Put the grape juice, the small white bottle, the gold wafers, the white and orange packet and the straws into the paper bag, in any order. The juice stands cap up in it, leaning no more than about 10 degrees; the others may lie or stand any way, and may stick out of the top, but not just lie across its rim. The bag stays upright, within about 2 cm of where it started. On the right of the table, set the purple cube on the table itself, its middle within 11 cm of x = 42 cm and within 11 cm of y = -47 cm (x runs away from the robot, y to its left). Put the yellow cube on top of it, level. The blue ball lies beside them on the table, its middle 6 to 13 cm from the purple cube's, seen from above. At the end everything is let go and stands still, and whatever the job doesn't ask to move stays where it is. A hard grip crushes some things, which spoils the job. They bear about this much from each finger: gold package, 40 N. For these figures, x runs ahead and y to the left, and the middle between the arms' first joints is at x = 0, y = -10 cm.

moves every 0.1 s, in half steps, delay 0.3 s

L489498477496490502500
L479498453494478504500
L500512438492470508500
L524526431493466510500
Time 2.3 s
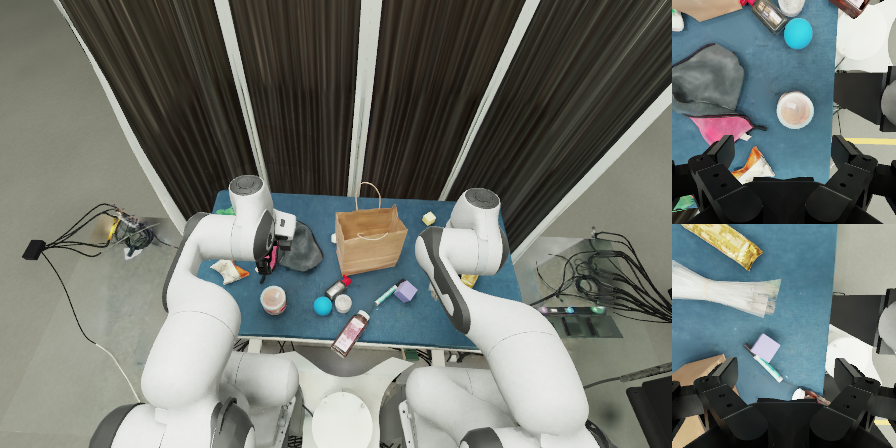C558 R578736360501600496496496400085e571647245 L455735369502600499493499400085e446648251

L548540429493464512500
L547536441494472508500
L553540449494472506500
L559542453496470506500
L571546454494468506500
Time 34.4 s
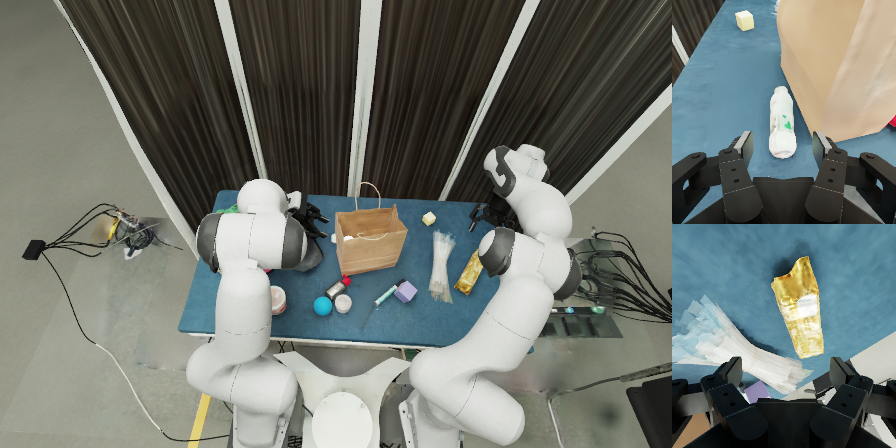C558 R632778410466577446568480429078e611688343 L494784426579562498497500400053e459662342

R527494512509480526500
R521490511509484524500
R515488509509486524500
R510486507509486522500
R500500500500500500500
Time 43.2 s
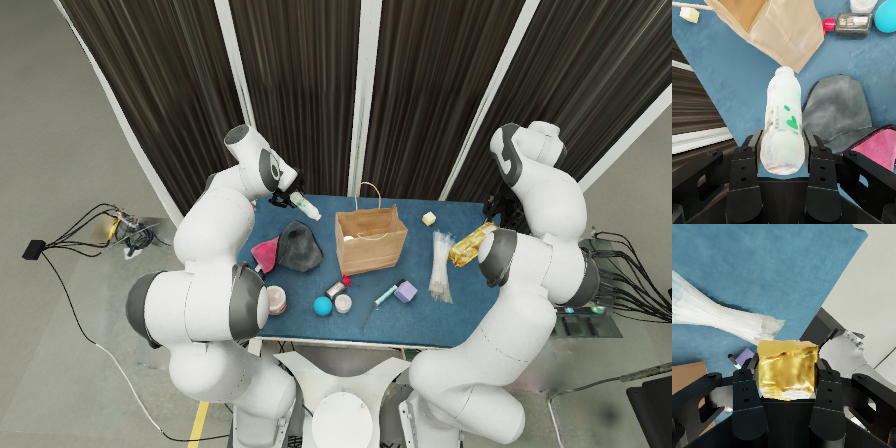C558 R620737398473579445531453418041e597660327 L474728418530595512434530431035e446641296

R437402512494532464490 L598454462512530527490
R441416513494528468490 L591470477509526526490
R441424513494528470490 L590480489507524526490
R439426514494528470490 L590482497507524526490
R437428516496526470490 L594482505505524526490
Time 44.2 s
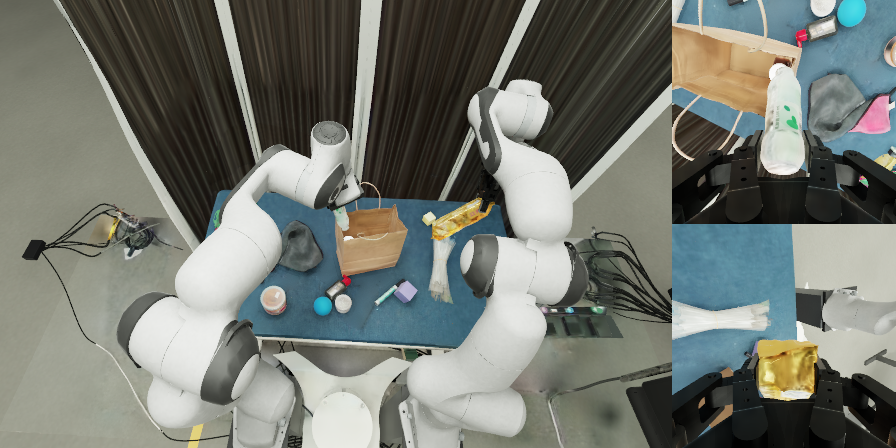C558 R602711401485583446482444419041e587655324 L507713404501598520408509463035e448640287

R484478501500506494490 L574512538499516518490
R486480501500504496490 L560508535499512514490
R484482501 L554508531499510512490
R480480501 L548506527499508510490
R482482501 L545506523498506508490
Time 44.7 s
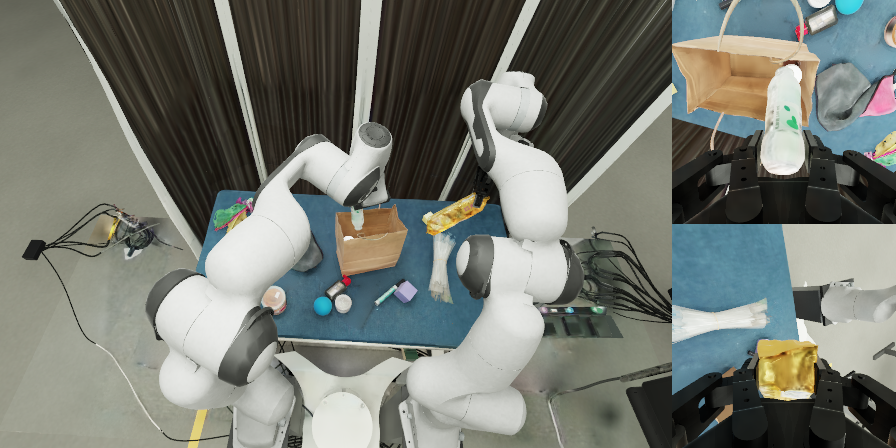C558 R601709401486583447477445420041e586654324 L518715406492597521404498473035e454640294

R486486501 L543506522498506506490
R492492500 L543506522498506506490
L541508522498506506490
L541508522498506506490
L537508520498506506490
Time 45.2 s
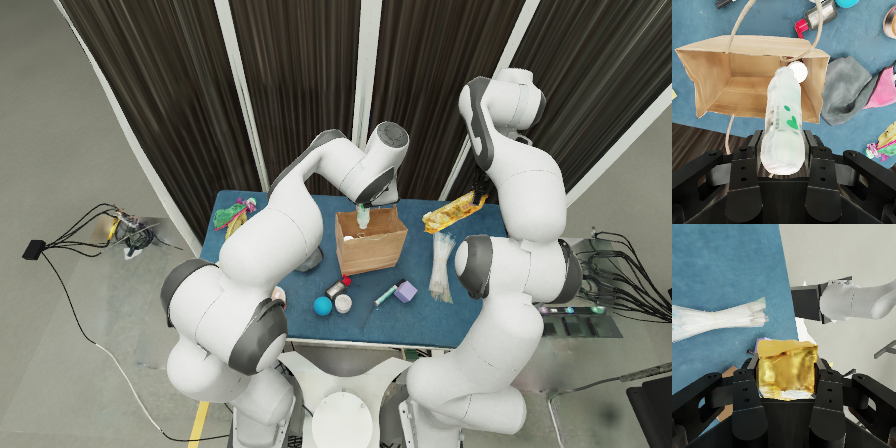C558 R598706402487584447476445420041e585654324 L522715407489597522403494476035e457641298

L533508520
L527508518
L525506519
L523506517
L523506517
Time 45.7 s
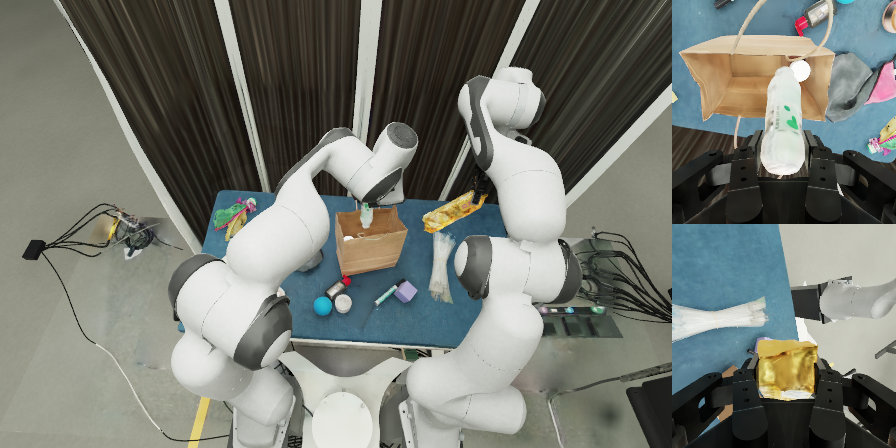C558 R598706402487584447476445420041e585654324 L524715408487597522403492478035e459641300

L521506515
L515506513
L506504508
hold
L496496500
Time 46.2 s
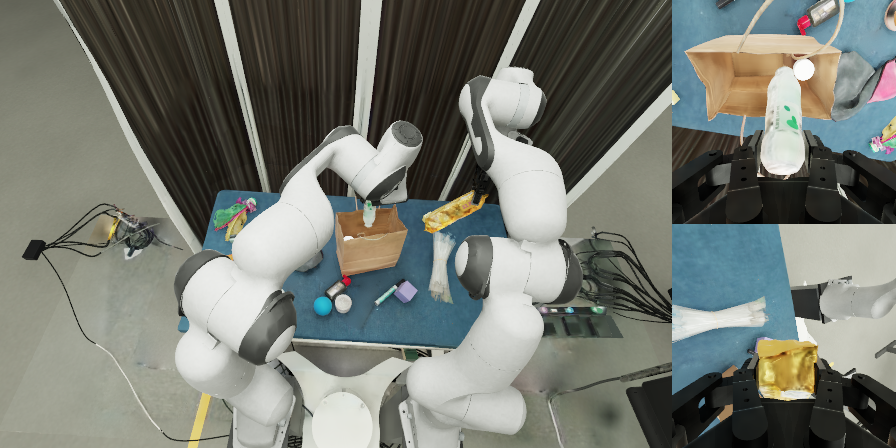C558 R598706402486584447476445420041e585654324 L528716410487597521403491479035e460642302

L494494496
L494496496
L494496494
L496498494
L496498494
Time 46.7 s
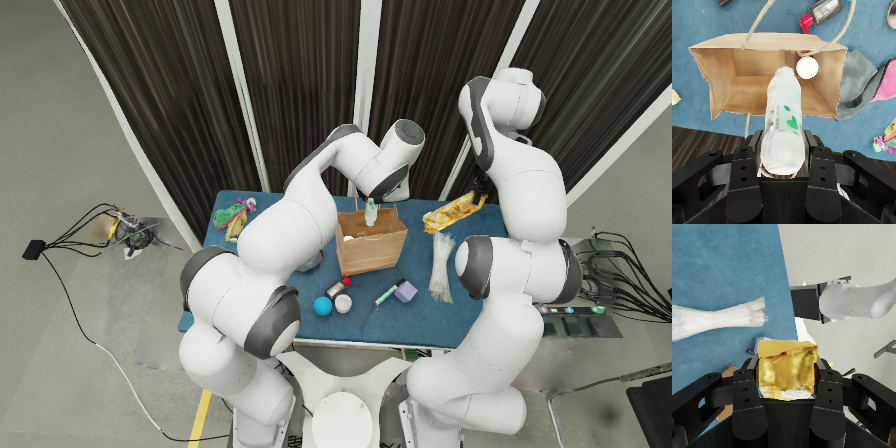C558 R598707401486583447476445420041e585654324 L528716411486597521403491479035e461642304

L496498494
L496498494
L496498494
L496498494
L496500494
L496502494
L498504496
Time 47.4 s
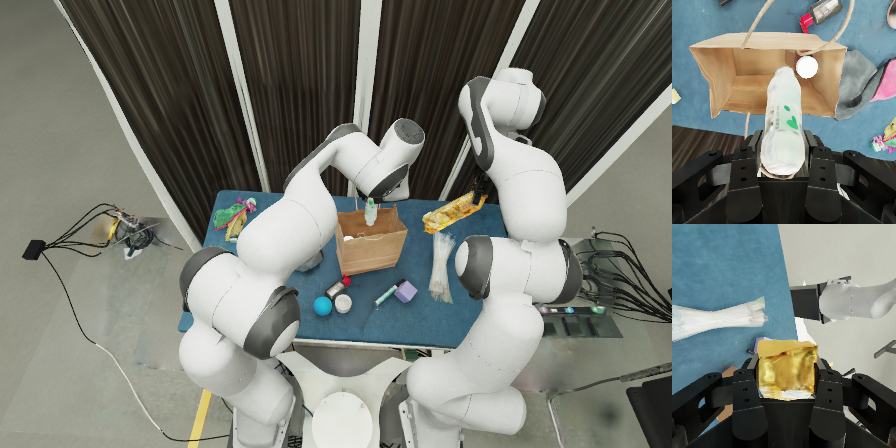C558 R598707401486583447476445420041e585654324 L528715411487597522403491479035e461642303

hold
hold
hold
L502500504
L504500504
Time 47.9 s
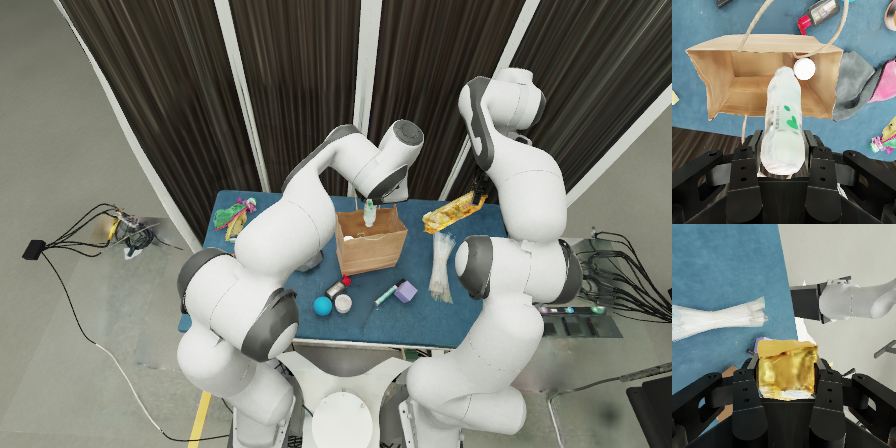C558 R598707402486583447476445420041e585654324 L527716410486597521403491479035e461642303

L504498504
L506498504
L506500504
L506502502
L504504502
L504506502
L502534504
L502562504
L502588502
L500604504
L502582506
L504584508
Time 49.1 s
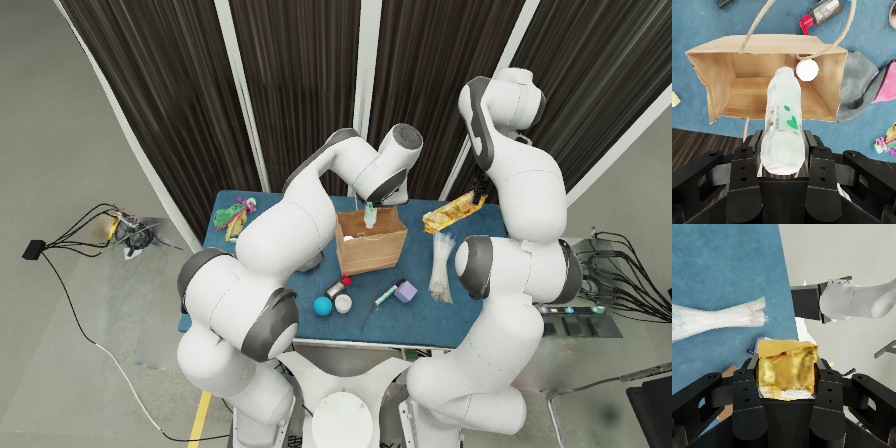C558 R598707402486584447476445420041e585654324 L527723409487597522402492480035e461642303

L507586512
L507566514
L507578512
L507586514
L507570514
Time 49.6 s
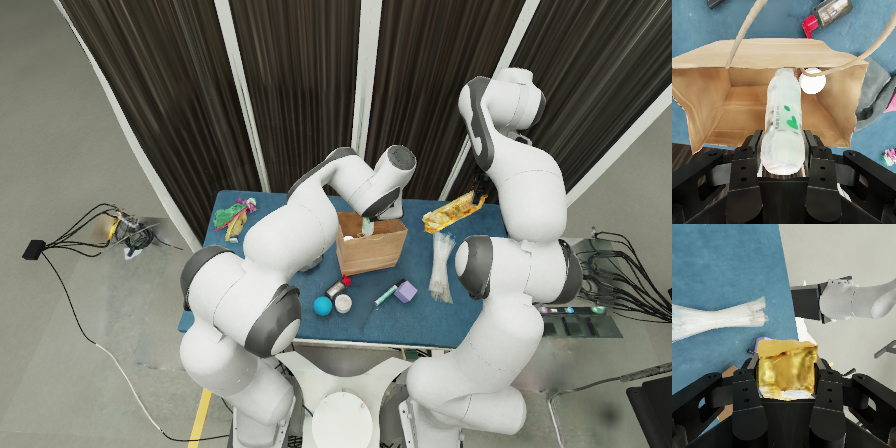C558 R598707402486584447476445420041e585654324 L527737408487597522402491480035e462643305

L507580514
L507588514
L507570514
L509580518496496500490
L511588521496496500490
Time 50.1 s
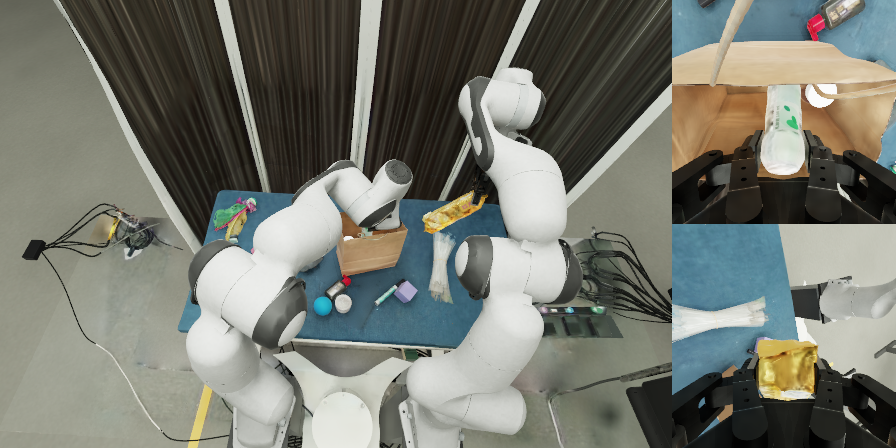C558 R598707402486584447476445420041e585654324 L527749408487597522402492480035e465644309

L511570523
L511582523494496498490
L513590523490496499490
L511572523492494498490
L515576519494496498490
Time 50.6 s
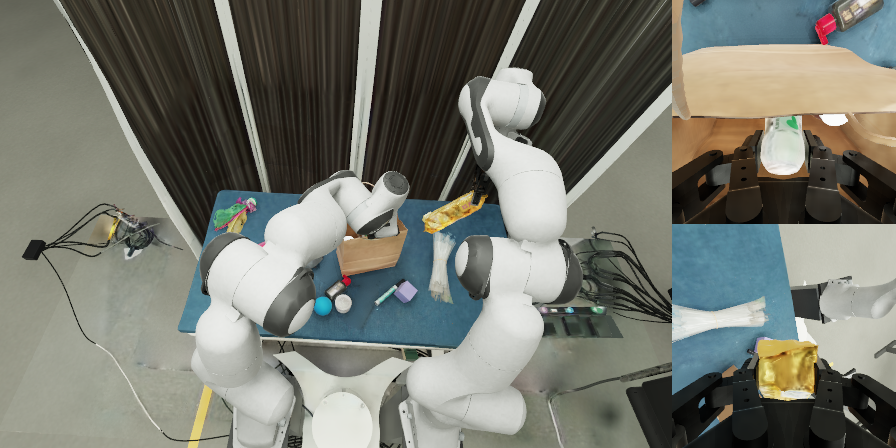C558 R598707402486584447476445420041e585654324 L528760409488597519402491480035e467647314

L521578519496496498490
L521568517
L519560515
L515546517
L513534517
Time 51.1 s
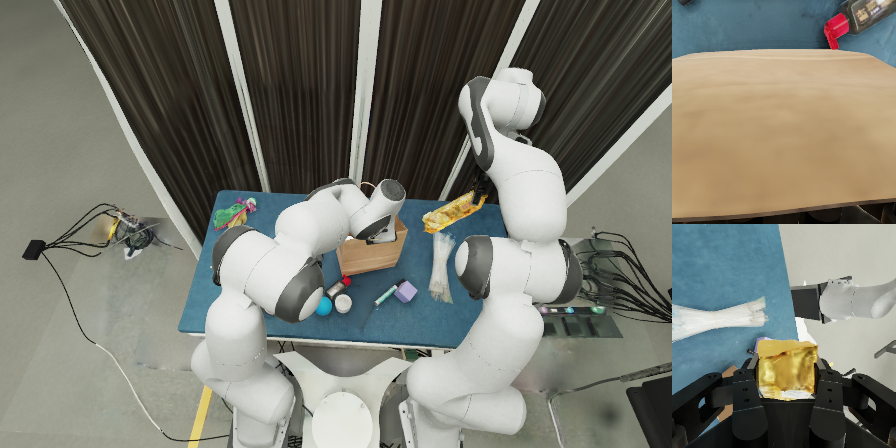C558 R598707402486584447476445420041e585654324 L529773409489598516402492481035e471650320

L511526517
L511520517
L511518517502496502516
L511520517502496502516
L511520515502496502516
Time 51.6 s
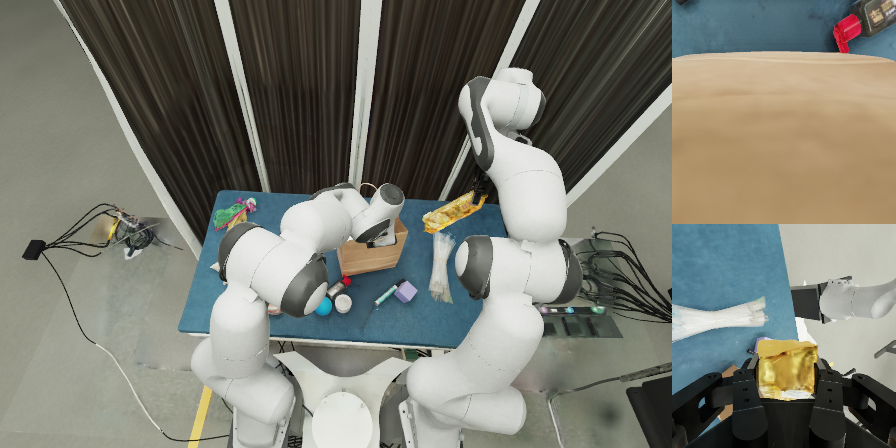C558 R598707402486584447476445420041e585654324 L529776409489598515402492480035e472652323

L511518513500498502509
L509516510
L504510508
L504470500
L505430490
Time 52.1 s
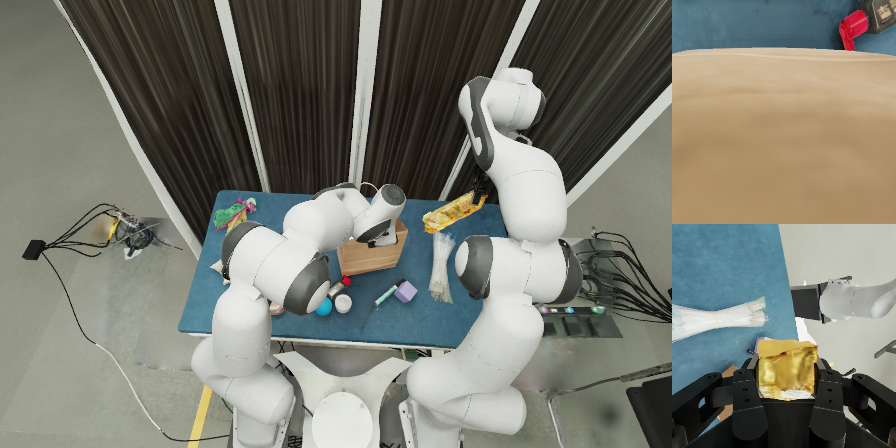C558 R598707402486584447476445420041e585654324 L531778411488598516403492479050e473653324

L509382479
L510346465
L511322453
L507358454
L507360452496502496500
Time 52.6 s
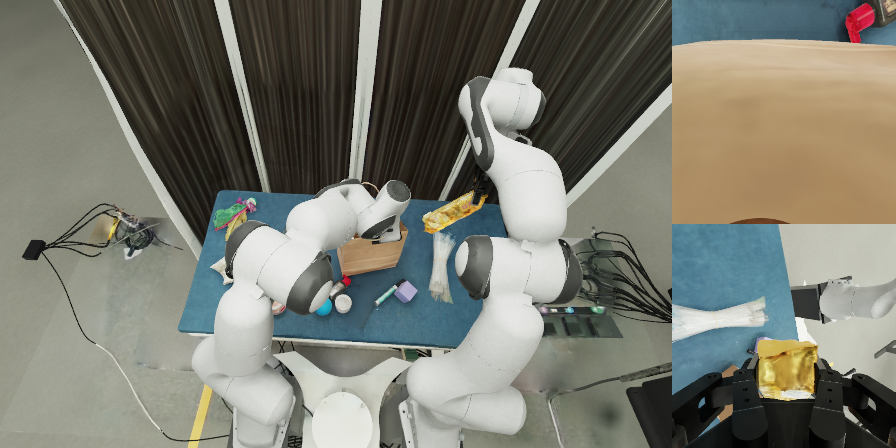C558 R598707402486584447476445420041e585654324 L533767413486597517403490478050e473651321

L499366448494502496535
L495358446490502497535
L465384446488502493533
L435416448485500491520
L407450447485498489507
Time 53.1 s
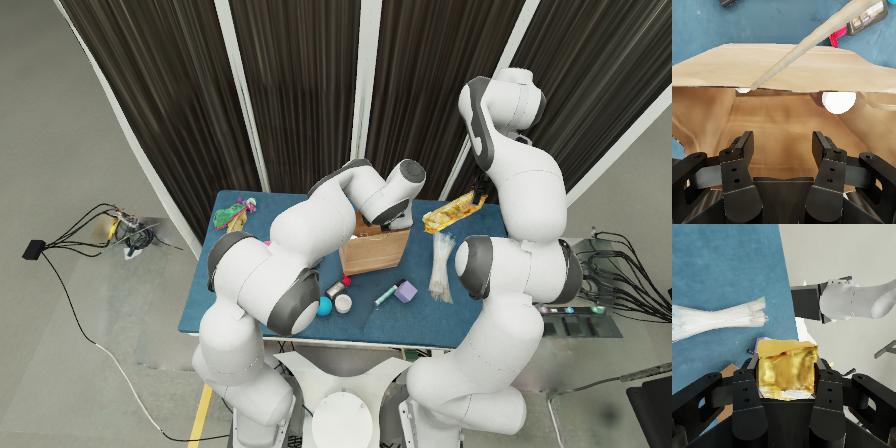C558 R598707402487584447476445420041e585654324 L535744409486597519403491476065e468646312

L415478455487500491500
L407496453485498491500
L407504449485498489500
L399506448485498487500
L417502453489500487500
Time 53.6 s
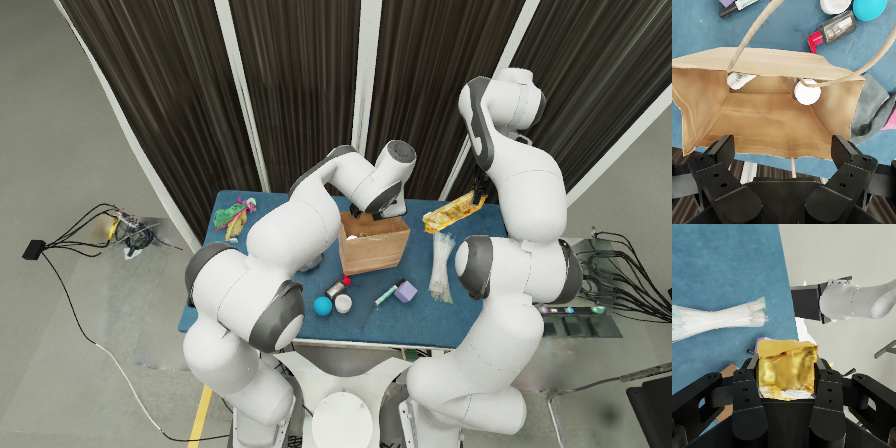C558 R598707402487584447476445420041e585654324 L524734407489598513404493472085e461643305

L413504455489500487500
L413506455489500485500
L405512453489498485500
L423510456491500484500
L422512458491498484500
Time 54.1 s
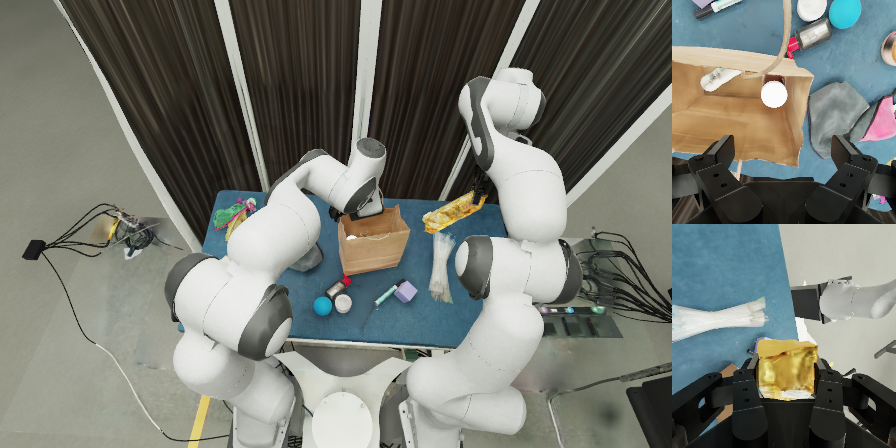C558 R598707402487584447476445420041e585654324 L510736405491599507405494468085e457641301

L419514457491498484500
L413518457491498482500
L430514460493500484500
L428516460491498484500
L426516460491498482500
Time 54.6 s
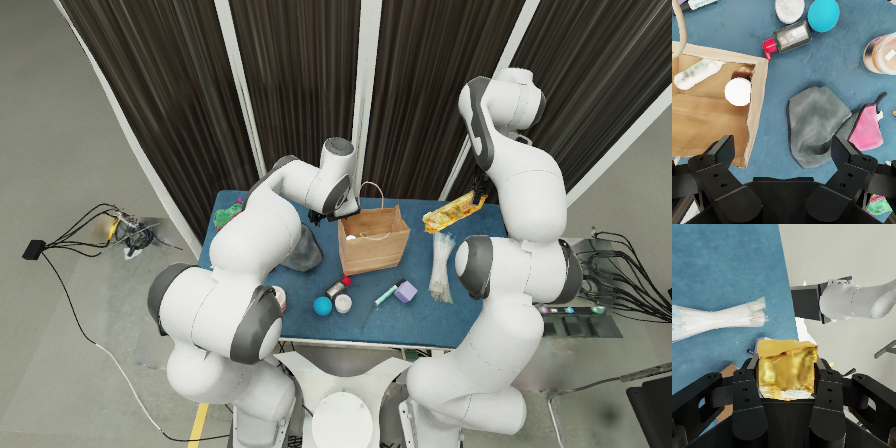C558 R598707402487584447476445420041e585654324 L495740403495600501407496464085e453640298

L420520461491498482500
L436516462493500484500
L434518462493498484500
L434520462493498482500
L426522462491496480500
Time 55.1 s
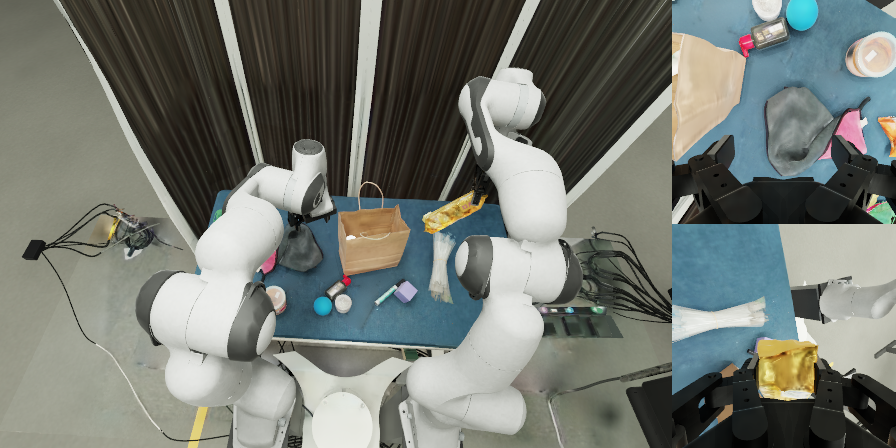C558 R598707402487584447476445420041e585654324 L478745403499600495409497459085e449640297

L442518463493498482500
L438520465493498482500
L438524467491498482500
L432530468491498482500
L448526471491498484500
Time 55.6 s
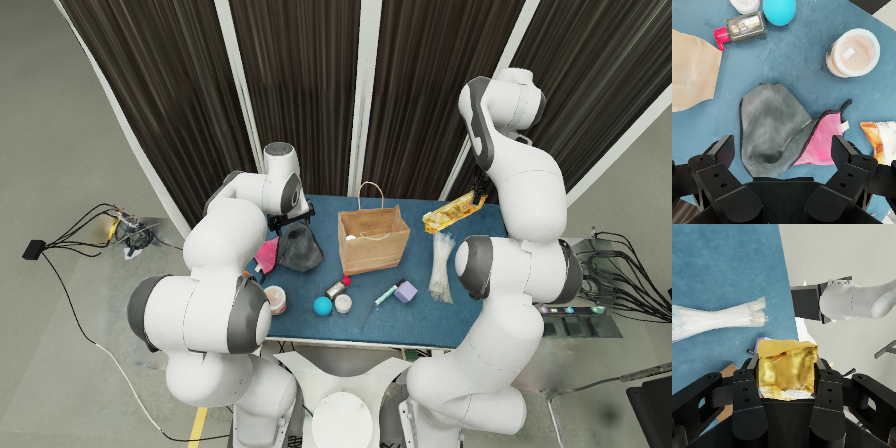C558 R598707402487584447476445420041e585654324 L465749401503600491411499455085e447640298

L444532473489498485500
L444536475489498485500
L435542478487498483500
L451536479489498485500
L447536481489498483500
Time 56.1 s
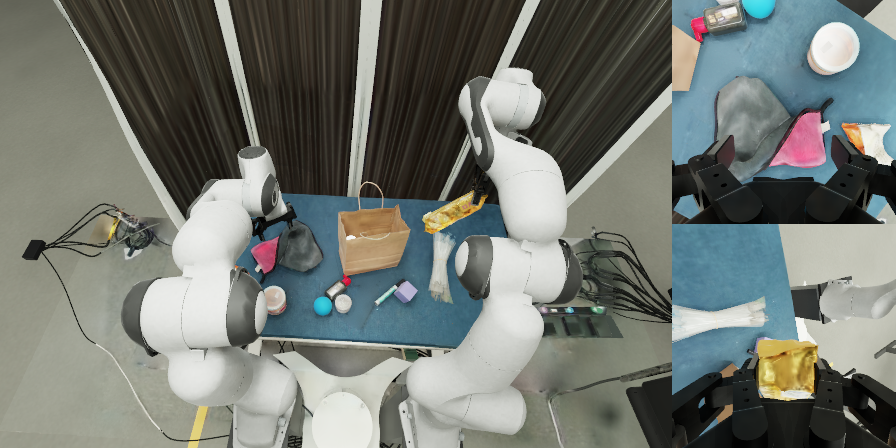C558 R598707402487584447476445420041e585654324 L452754400507599487413500451085e446641299

L445534485489496483500
L437536488487496483500
L451530491489498485500
L450534493489498485500
L448536493489498483500
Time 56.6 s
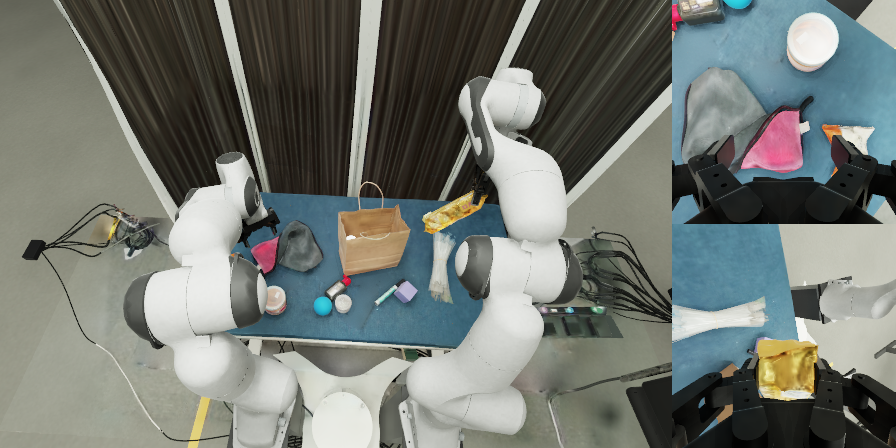C558 R598707402487584447476445420041e585654324 L438761398512598482415500447085e445642305

L441540491487496483500
L454534493491498482500
L452536495491496482500
L450540495489496483500
L444544495489496481500
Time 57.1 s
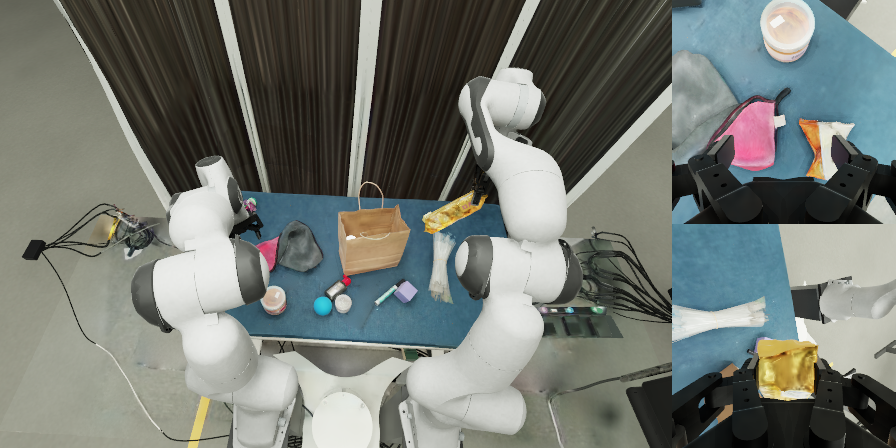C558 R598707402487584447476445420041e585654324 L424768397515596475418498443085e444645315

L458534496491498482500
L462536496493498482500
L472532498493498484500
L478530497495498482500
L484522499497498484500
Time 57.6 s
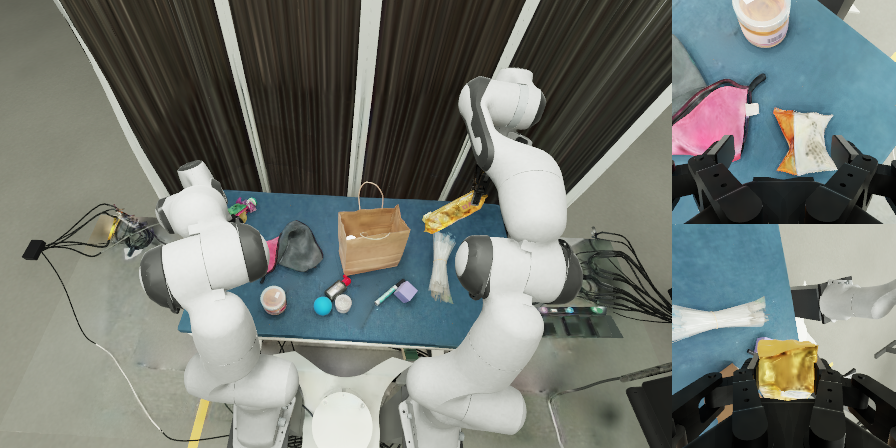C558 R598707402487584447476445420041e585654324 L412775396518594470420497440085e443649324

L490522497497498484500
L496518496499498484500
L502516496499500482500
L504514496501500482500
L504512496501500484500
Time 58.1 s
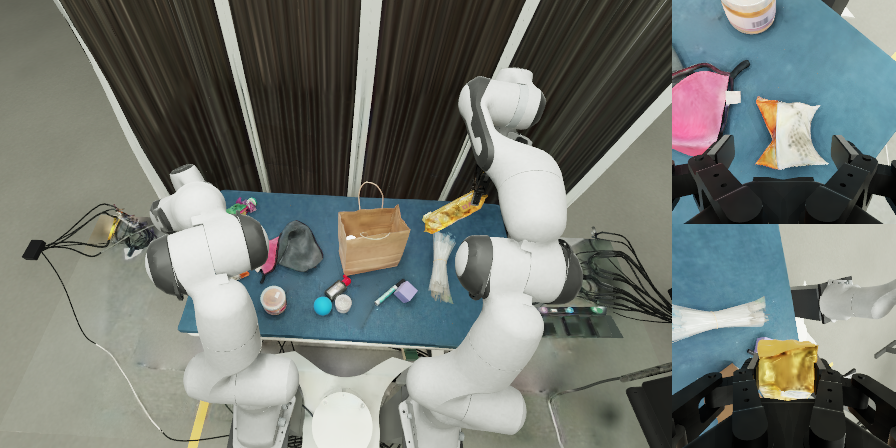C558 R598707402487584447476445420041e585654324 L406780396520592467422495438085e442653331

L504512498501498484500
L504512498501498484500
L508508498501500484500
L510504497501500484500
L514500497503500484500
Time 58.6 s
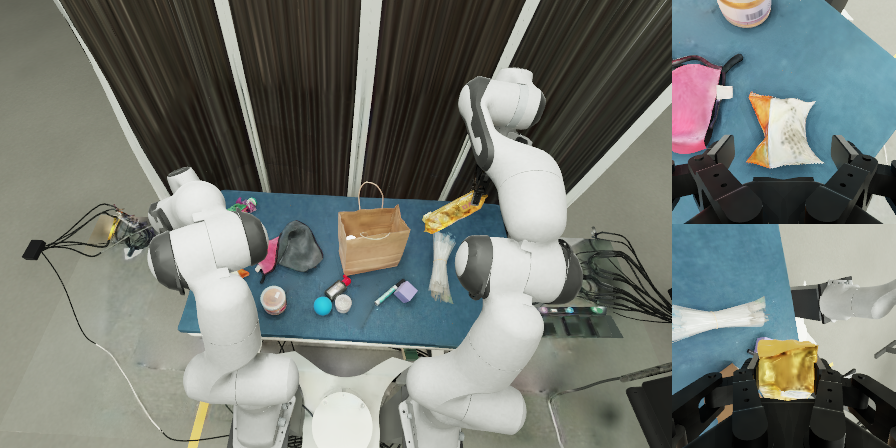C558 R598707402487584447476445420041e585654324 L404784396521591465422494437085e441655334

L518498499503500484500
L518496499505502484500
L518496499505502484500
L514496497503502488500
L510496497502500492500
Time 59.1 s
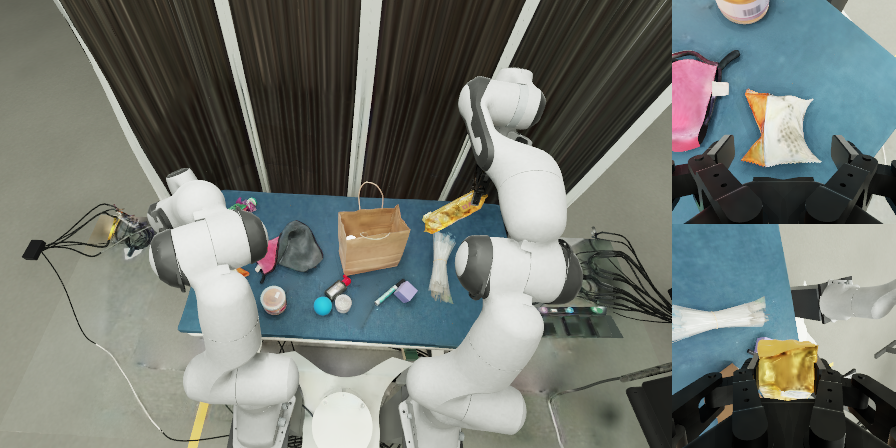C558 R598707402487584447476445420041e585654324 L403785396523591465422495437085e440656336

L508496500
L506498502
L504498502
hold
hold
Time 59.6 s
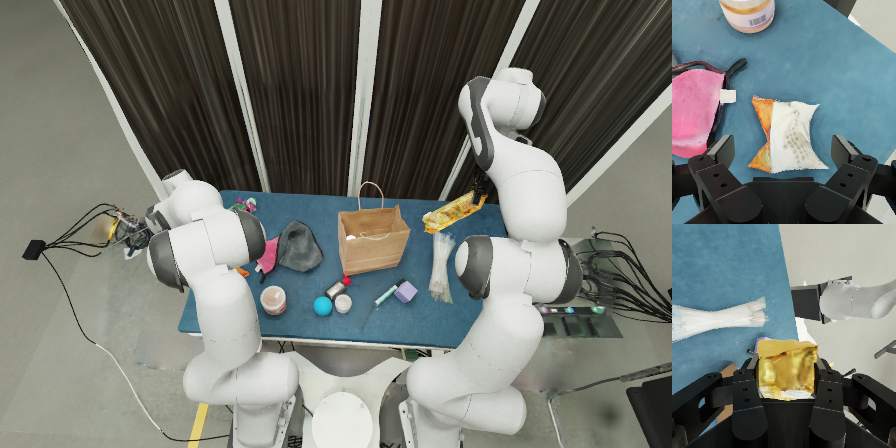C558 R598707402487584447476445420041e585654324 L405784396528590466422500437085e439656336

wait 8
R484484501498508492490
R470468500497514484490
R442458499497524474490
R420452499496532468490
R430462496496528472490
R425466492496530472490
